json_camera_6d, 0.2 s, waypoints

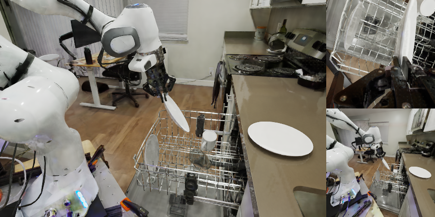R 1 -40 752, 23 75 62, 96 -28 -2, 6. Camera 422, -1 -89 -46
{"arm": {"position": [0.001, -0.040, 0.752], "rotation": [-0.152, -0.597, 0.788, 0.961, -0.275, -0.023], "gripper": 0.006}}

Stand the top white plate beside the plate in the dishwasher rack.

{"arm": {"position": [-0.016, -0.017, 0.805], "rotation": [0.033, -0.576, 0.817, 0.998, -0.027, -0.060], "gripper": 0.000}}
